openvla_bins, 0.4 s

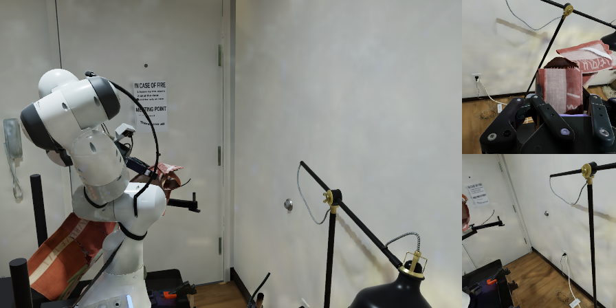R -247 71 1491, 87 48 0, 1 -1 -100, 55. Camera 850, 0 -96 -26

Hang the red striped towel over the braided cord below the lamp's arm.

142 148 149 143 120 147 43
